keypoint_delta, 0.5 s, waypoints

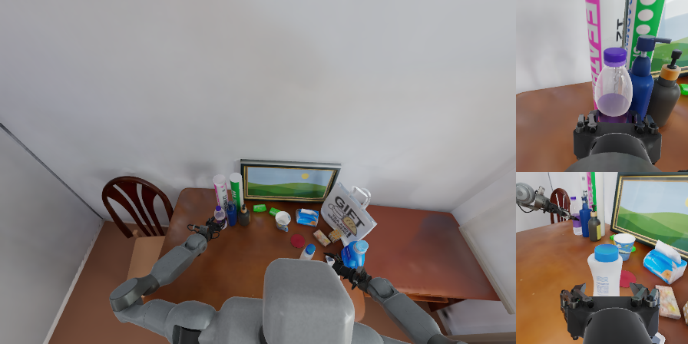R 360 1206 383, -64 53 56, 66 1 75, 88. L -195 1257 645, 27 52 81, 95 -1 -31, 57. Camera 1366, 2 78 63, 100 -3 0

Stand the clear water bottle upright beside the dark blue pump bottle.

R478517519498501496504501503 L499502501521500493479500506
